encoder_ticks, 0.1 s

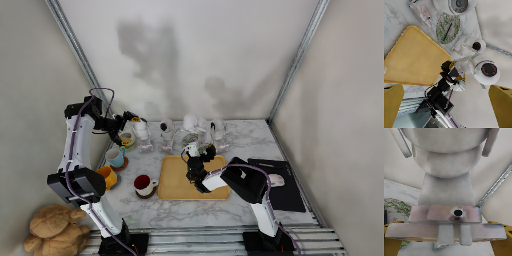R joints 53 121 58 66 71 -33, 403 -54 168, 94 -34 1, -30 -81 51, 88. L joints 13 105 120 -88 43 -39, 382 270 316, 36 -62 -70, 56 -45 69, 92. Camera -116 -2 841, 69 1 -72, -1 -100 -2
2650,3423,2703,2805,2859,1668,88,2201,3238,3411,1050,2534,1607,92

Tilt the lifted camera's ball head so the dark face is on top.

2682,3494,2813,2945,2877,1484,46,2206,3283,3447,1014,2627,1552,93
